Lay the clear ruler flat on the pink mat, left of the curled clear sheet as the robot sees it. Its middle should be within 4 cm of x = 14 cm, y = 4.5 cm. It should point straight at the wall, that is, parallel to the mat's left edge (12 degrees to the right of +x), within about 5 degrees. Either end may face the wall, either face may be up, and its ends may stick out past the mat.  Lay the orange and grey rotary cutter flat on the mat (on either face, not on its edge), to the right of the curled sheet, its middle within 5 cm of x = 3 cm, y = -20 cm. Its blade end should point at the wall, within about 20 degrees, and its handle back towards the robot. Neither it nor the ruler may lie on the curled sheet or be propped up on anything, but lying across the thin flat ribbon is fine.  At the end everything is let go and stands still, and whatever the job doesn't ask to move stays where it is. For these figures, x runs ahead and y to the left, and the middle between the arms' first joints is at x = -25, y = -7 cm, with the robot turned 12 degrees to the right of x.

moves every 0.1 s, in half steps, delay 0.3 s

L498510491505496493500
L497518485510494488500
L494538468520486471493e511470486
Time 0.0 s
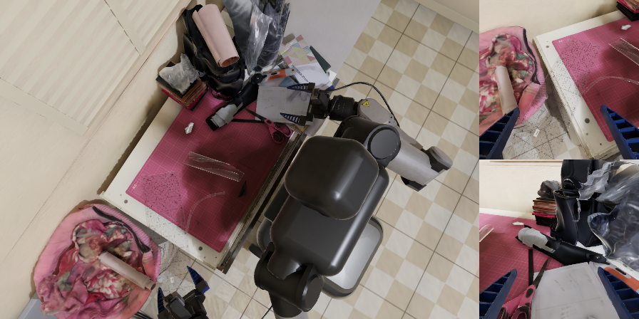C581 R540773353407526525526500596102e642733282 L447750197452561564580500560102e536741147

L490556455528478459493e508458479
L489572441532474449490
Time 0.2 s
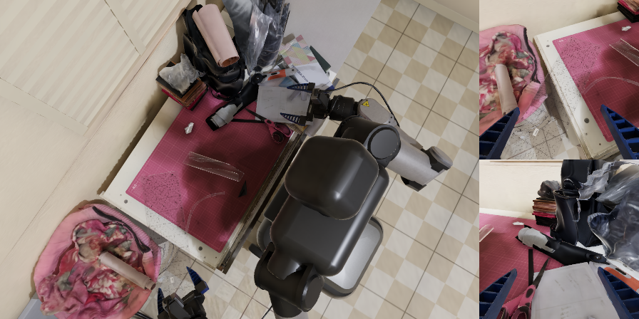C581 R540773353407526525526500596102e642733282 L447752195453560565578494562102e536740147

L489574441533474445493
L487574441531474443490e457462478
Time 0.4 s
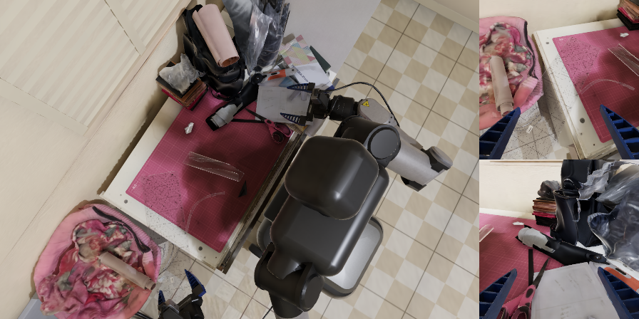C581 R540773353407526525526500596102e642733282 L446757191457560568572477566096e536737145

L484572442529474442493e445454477
L488578437526474438490
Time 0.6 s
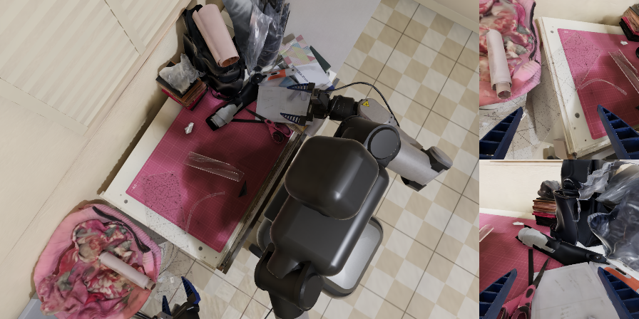C581 R540773353407526525526500596102e642733282 L445765185462559571558456568091e534734143

L487574439526474440493
L484566446521476445491
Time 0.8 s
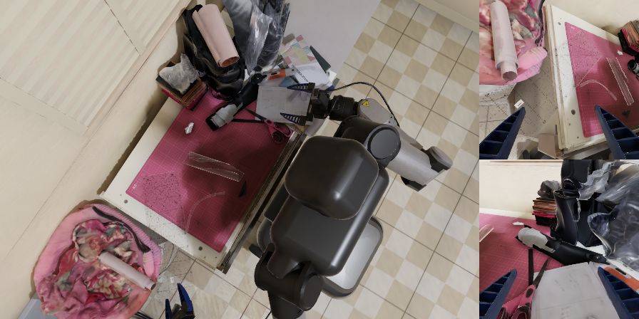C581 R540773353407526525526500596102e642733282 L443772179467559574541438567085e528731142

L483562450518478446494e380460512
L486542467513484462495e390444514
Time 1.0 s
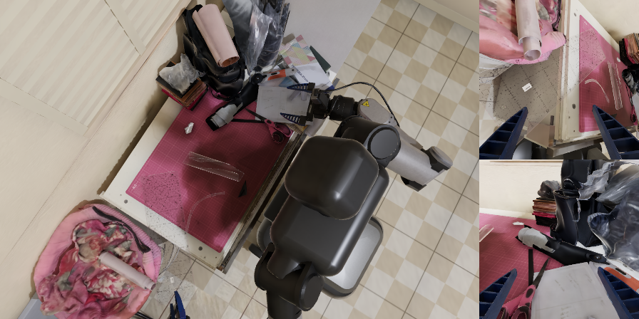C581 R540773353407526525526500596102e642733282 L442781171475558577513423562078e517729142

L495538462504488470500e407450519
L501524474497494483500
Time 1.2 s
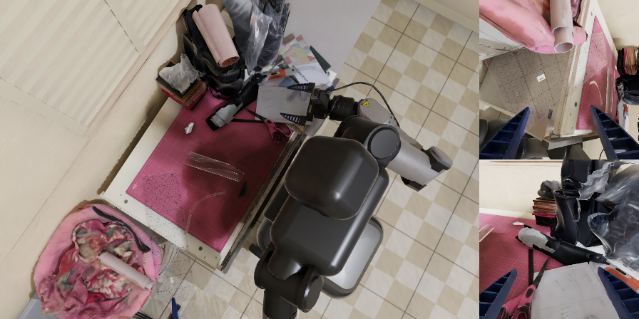C581 R540773353407526525526500596102e642733282 L440785169478555580501418557074e509727142

L501512486496498491500
L499502496
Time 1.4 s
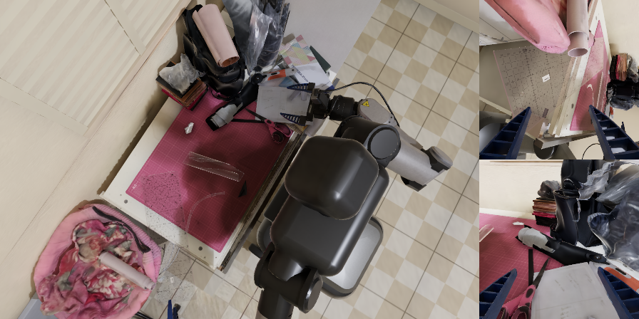C581 R540773353407526525526500596102e642733282 L439788166480555581490417554072e501723144

hold
hold
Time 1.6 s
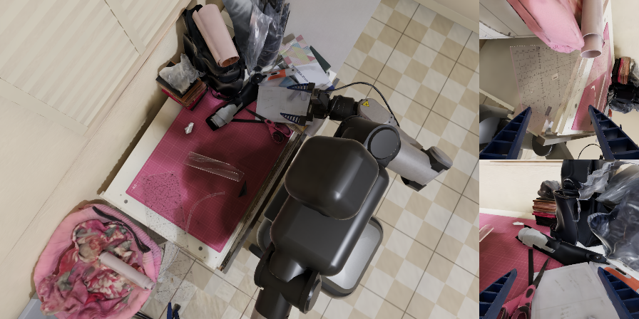C581 R540773353407526525526500596102e642733282 L440790164481558580487418556072e498721145

hold
hold
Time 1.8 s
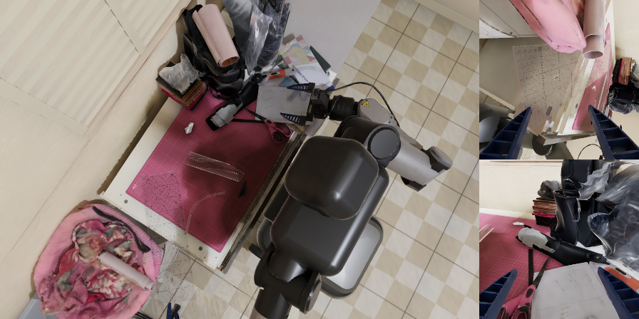C581 R540773353407526525526500596102e642733282 L440790164481558580487418556072e497721145

Le507506497
Le509506498
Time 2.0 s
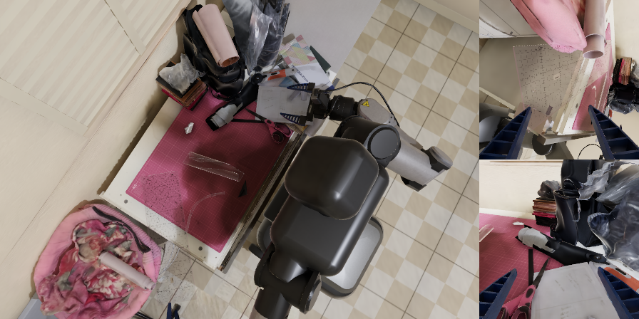C581 R540773353407526525526500596102e642733282 L440790164481558580487418556072e497720145

Le509506498
L500514500498500500500
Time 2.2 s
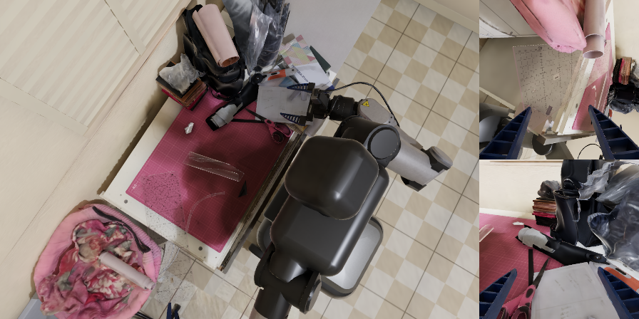C581 R540773353407526525526500596102e642733282 L440790164481558580487418556072e496720145

L498530500494500499500
L497558506490500498500
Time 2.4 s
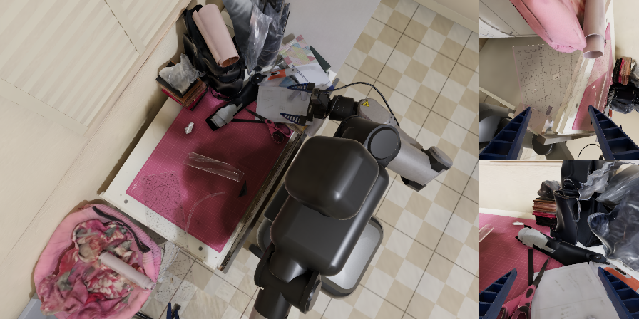C581 R540773353407526525526500596102e642733282 L440789164481558580487418556072e496721145

L494578509488500498500
L493568525494500497491
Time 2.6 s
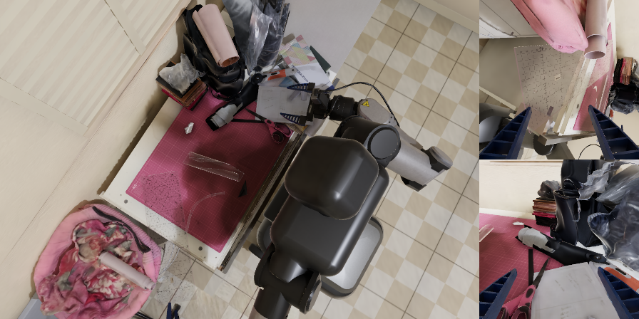C581 R540773353407526525526500596102e642733282 L439792164481559578487419558072e496722146

L488548541502500500491
L490532541506500501491
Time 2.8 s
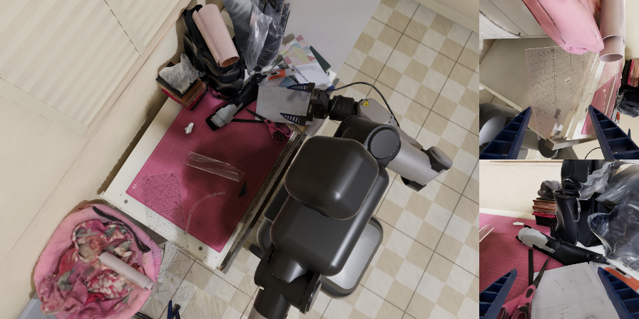C581 R540773353407526525526500596102e642733282 L439800164482563576486422561072e495725147

L495524536506500501495
L497512518504500501460
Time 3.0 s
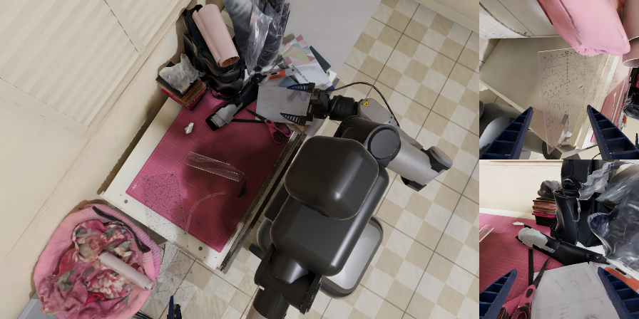C581 R540773353407526525526500596102e642733282 L437806169482562576486422561063e494729149

L501504506502500500460
L500502500500500500460
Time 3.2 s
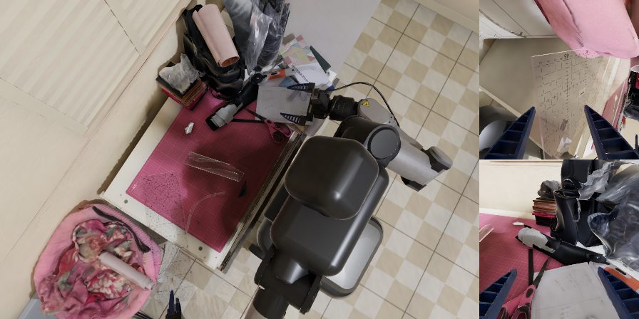C581 R540773353407526525526500596102e642733282 L437808172481561577486421559053e494731150

L500502500500500500471
L500504498498500500471
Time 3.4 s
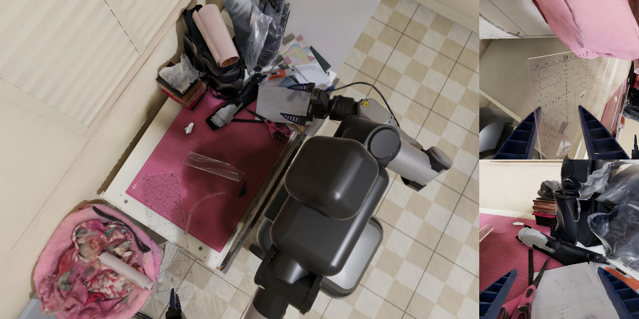C581 R540773353407526525526500596102e642733282 L437808172481560577486420559029e494731150

L502504498498500498472
L503504496
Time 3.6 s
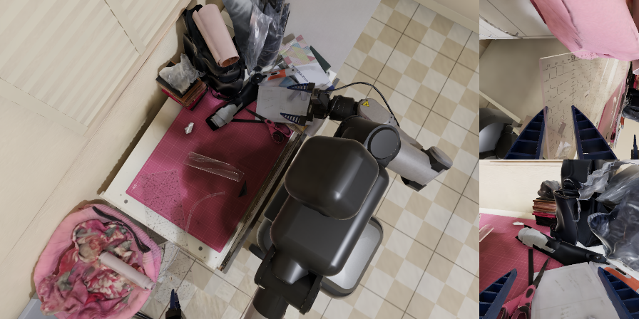C581 R540773353407526525526500596102e642733282 L436808173481560578487420558029e494731150

L503504496
L503504496
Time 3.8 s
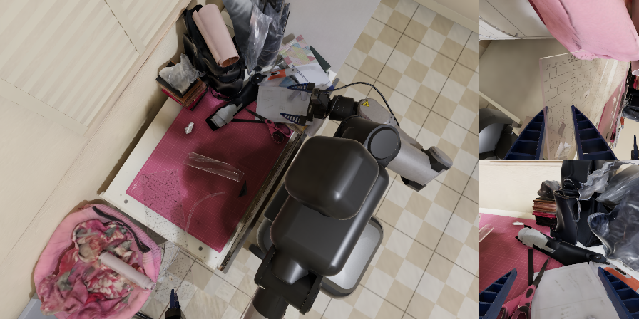C581 R540773353407526525526500596102e642733282 L436808173481560578486420558029e493731150

L502504498
L502502498
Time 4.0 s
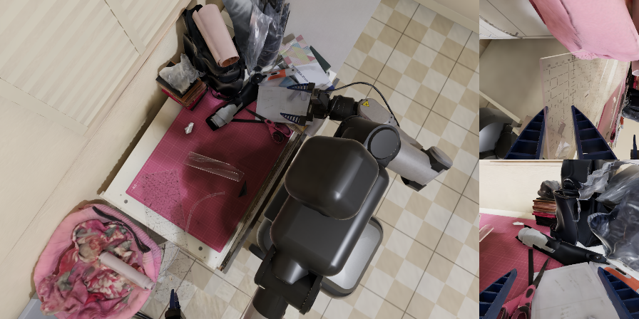C581 R540773353407526525526500596102e642733282 L436808173481560578486420559029e493731150

L502502498
hold
hold
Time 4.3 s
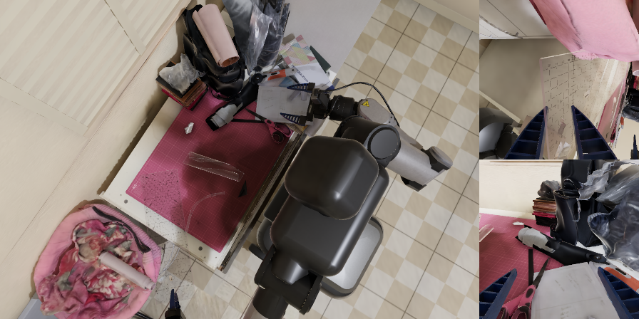C581 R540773353407526525526500596102e642733282 L437808173482560578486420559029e493731150

L512490500506498501490
L522478500510496502490
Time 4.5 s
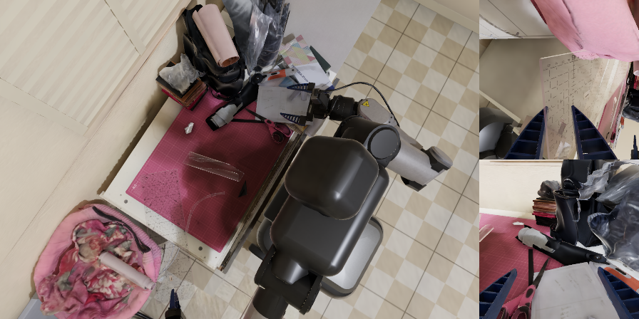C581 R540773353407526525526500596102e642733282 L437808173481560578486420558029e494731150

L538454503521490506490
L550434507531486510473
L560432507533484510477
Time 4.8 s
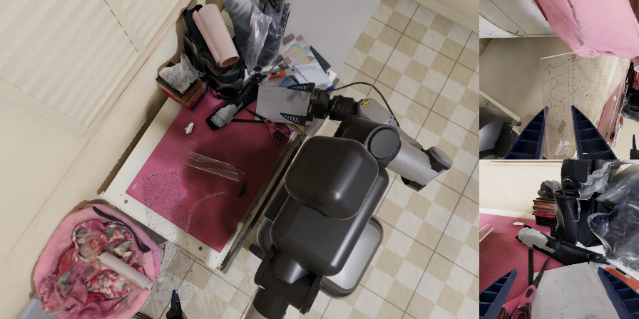C581 R540773353407526525526500596102e642733282 L440805172479556580485417555025e498729147

L558436507533484510481
L557440509532484512484
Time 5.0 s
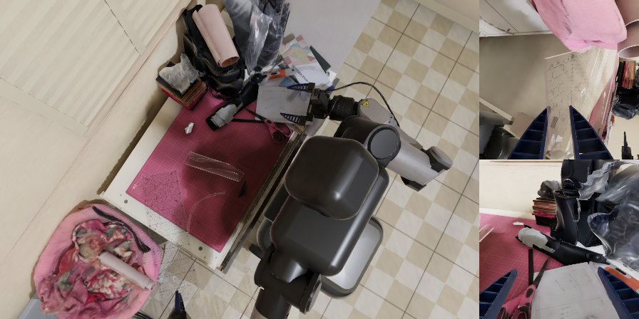C581 R540773353407526525526500596102e642733282 L444801173475549583486413547019e504727144

L555442512532484514487
L558444515532482514490
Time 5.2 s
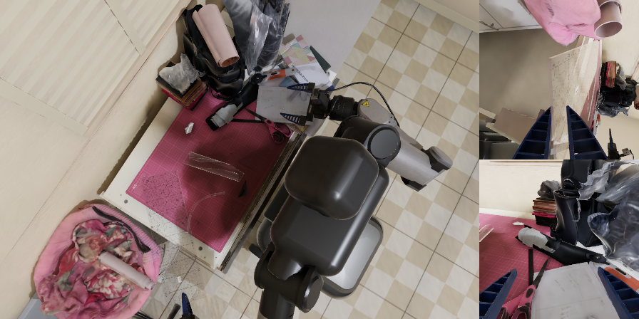C581 R540773353407526525526500596102e642733282 L451795174469539587486408537013e512725141

L562448518530482514492
L572464530522478512495
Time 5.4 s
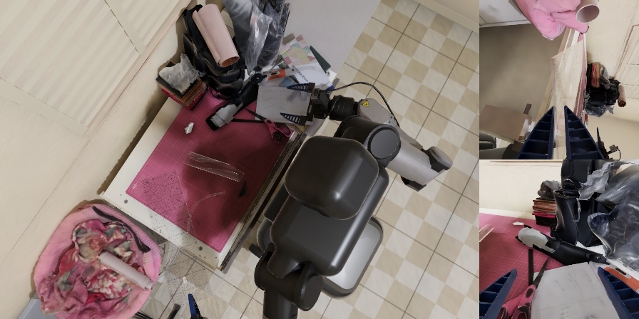C581 R540773353407526525526500596102e642733282 L459789175461526589490403523007e523725140

L577478543515472509500
L572490560515470509500
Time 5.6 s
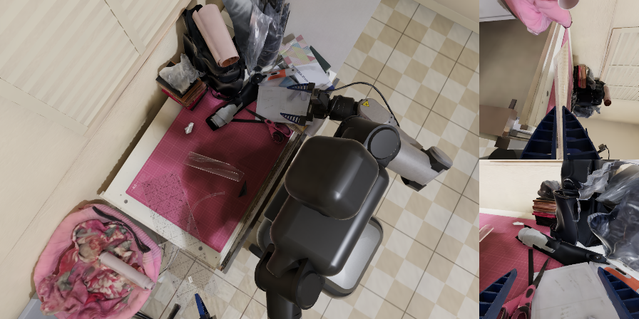C581 R540773353407526525526500596102e642733282 L464785177457518588492402516004e530725140

L560500570515470509500
L552510581515472509497
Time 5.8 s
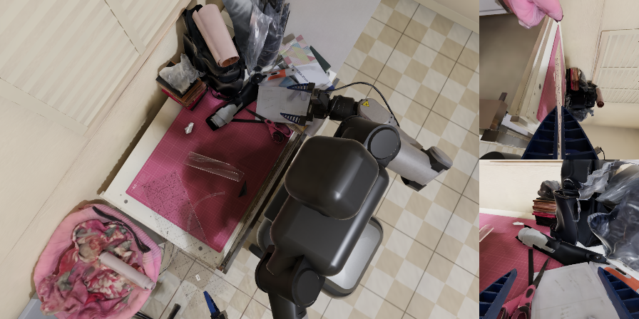C581 R540773353407526525526500596102e642733282 L473785181448514584493401512003e541724141

L545514584513472508497
L539514587511472508497e591538580
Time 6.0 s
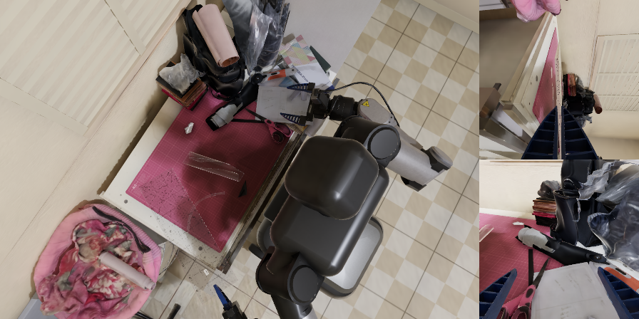C581 R540773353407526525526500596102e642733282 L482788190437509578495400507003e555725147

L539512587509472508497e585534589
L535508586507472507497
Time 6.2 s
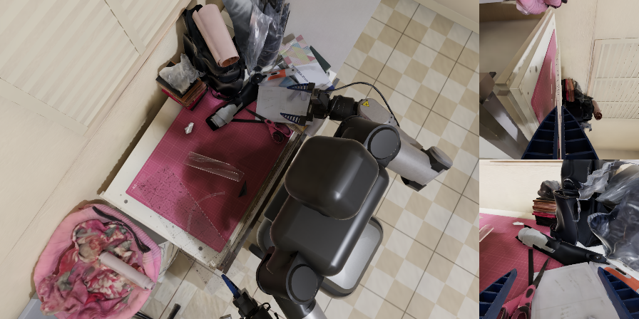C581 R540773353407526525526500596102e642733282 L486790196432507573496400505003e562728152

Re500500500 L515498550506482503497e533510543
L515498552506482503497
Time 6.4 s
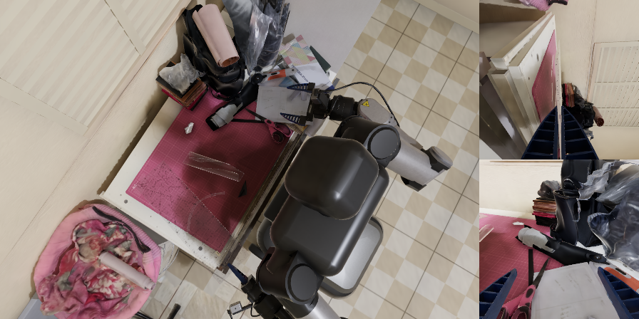C581 R540773353407526525526500596102e642733282 L492794208424504565497400504003e573732163

Re500500500 L508496532505488505497e512508523
Re500500500 L501490518507494503497e494504497
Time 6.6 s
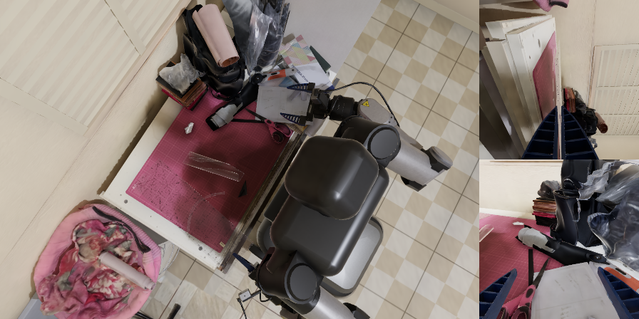C581 R540773353407526525526500596102e642733282 L495795213420504560497400503003e577733168

Re500500500 L487488493e486500479
L506500534504490503497
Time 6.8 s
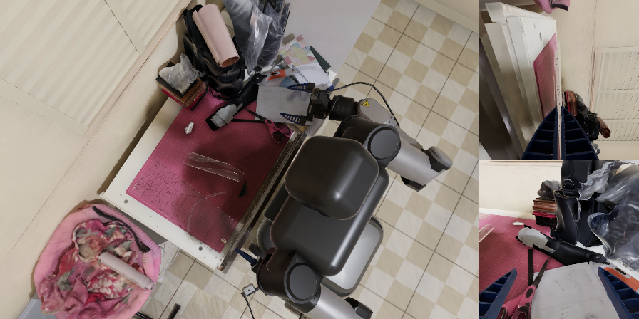C581 R540773353407526525526500596102e642733282 L497796217419503558497400502003e577733169

Re500500500 L504500531503490505497e508514520
Re500500500 L499494514506494503497e494508497
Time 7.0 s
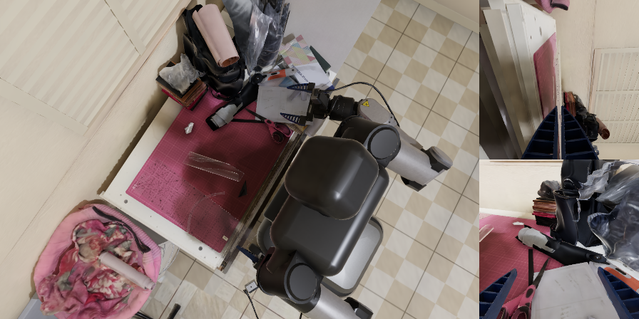C581 R540773353407526525526500596102e642733282 L496796217418503557497400502003e578733169

Re500500500 L487488493e485502481
Re500500500 L490486498e487502483
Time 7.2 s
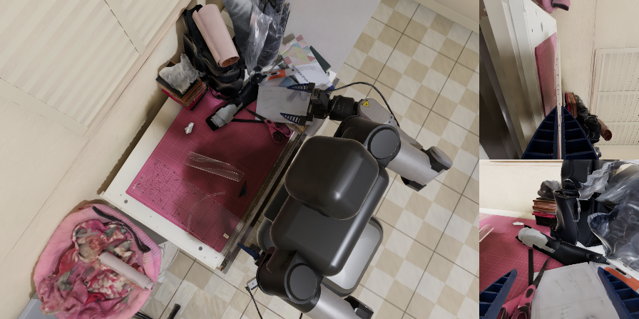C581 R540773353407526525526500596102e642733282 L499797222416503555497400502003e578734170

L504500531503490505497
L508510542503486505497
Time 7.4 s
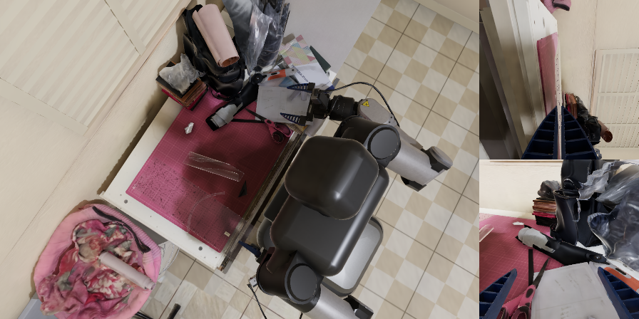C581 R540773353407526525526500596102e642733282 L499798221416504554497400502003e577734169

L509522536504490501497
L500520510502494502497e482526497
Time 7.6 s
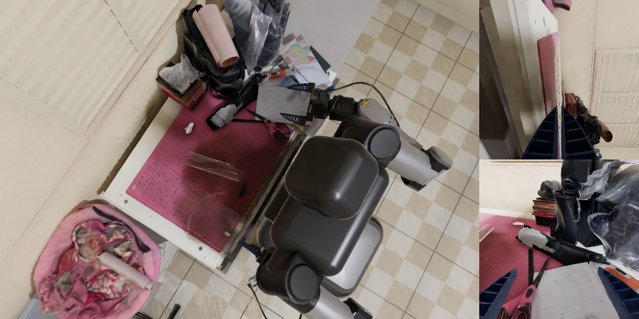C581 R540773353407526525526500596102e642733282 L499798223415502552498400502003e578736171

L497516506e473524483
L496508501
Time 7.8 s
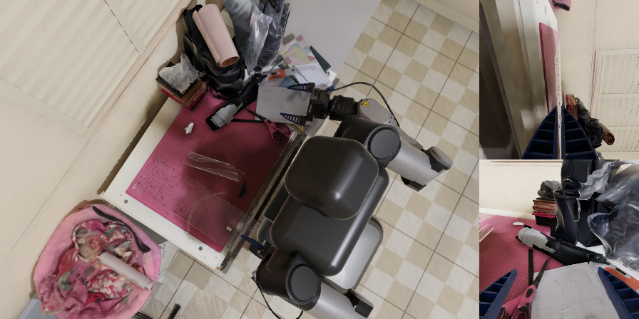C581 R540773353407526525526500596102e642733282 L501801227413502549498400501003e578738174

L496500499
L495498495
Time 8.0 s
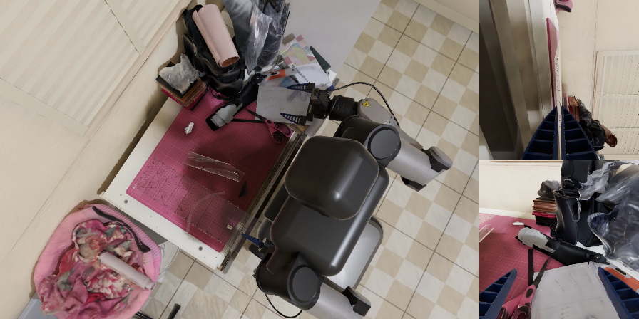C581 R540773353407526525526500596102e642733282 L501802228413501549499400501003e576741174

L495500495
L495500495
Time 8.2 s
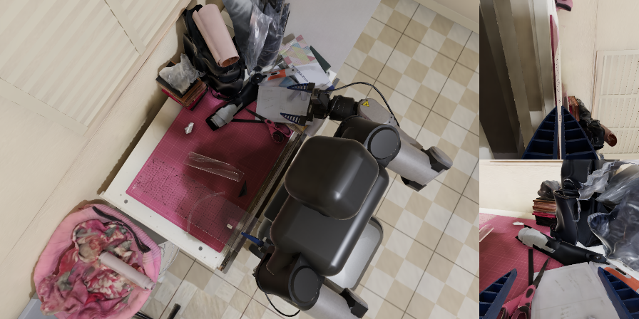C581 R540773353407526525526500596102e642733282 L501803229413501549499400500003e576741174

L495498495
L497498495
hold
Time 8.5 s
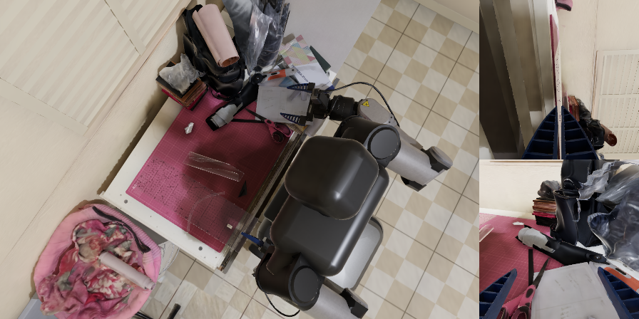C581 R540773353407526525526500596102e642733282 L501803228413501549499400500003e576741174

hold
hold
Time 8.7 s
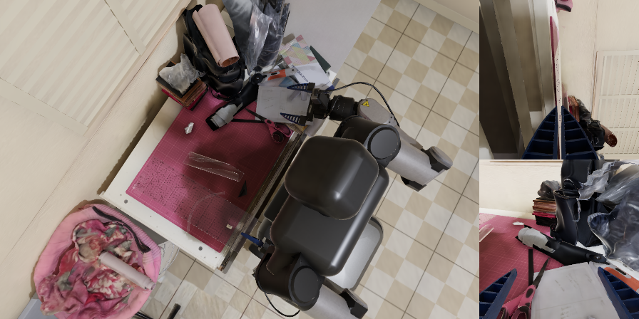C581 R540773353407526525526500596102e642733282 L500803228413501549499400501003e576741173

hold
hold
